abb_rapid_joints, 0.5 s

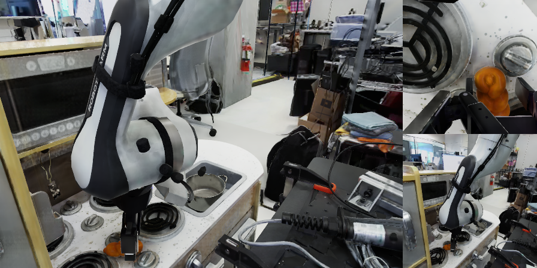R joints 18 57 -3 -106 28 167 -55, 585 140 22, 6 9 -99, -70 72 2, 56. Camera 202 393 471, 56 -72 -40, -79 -62 0
MoveAbsJ [18.1,57.4,-2.9,-106.5,28.3,167.2,-54.9], vmax, fine, tool0;
g_MoveTo 56.4;

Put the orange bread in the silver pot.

MoveAbsJ [18.0,58.1,-2.6,-106.0,28.4,168.7,-55.0], vmax, fine, tool0;
g_MoveTo 55.9;
